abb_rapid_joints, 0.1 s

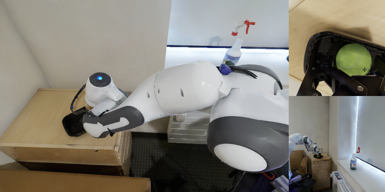R joints 20 71 -3 -60 5 155 -3, 819 260 -16, 38 12 -92, -29 96 1, 88. Camera 299 371 605, 53 -47 -70, -67 -75 0
MoveAbsJ [19.7,70.9,-3.2,-60.5,5.0,155.0,-3.2], vmax, fine, tool0;
g_MoveTo 88.1;

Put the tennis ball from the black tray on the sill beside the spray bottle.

MoveAbsJ [19.9,70.7,-3.4,-60.9,4.8,155.6,-3.0], vmax, fine, tool0;
g_MoveTo 48.4;
